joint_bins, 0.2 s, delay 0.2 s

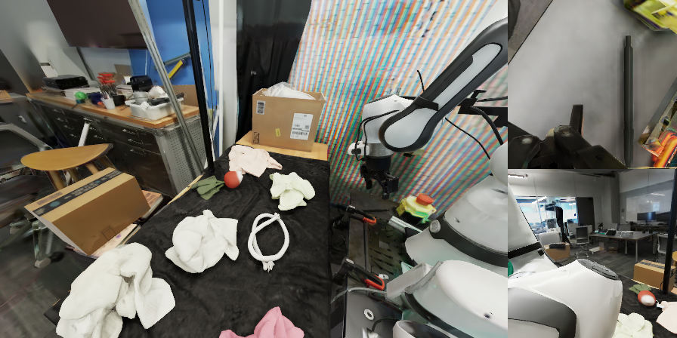R joints -42 -10 0 -172 -21 145 -61, 148 -178 73, -34 3 -94, -58 78 23, 69. Camera 330 459 481, 41 -71 -57, -86 -52 3

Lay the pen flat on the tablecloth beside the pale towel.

127 131 129 126 120 133 136 137
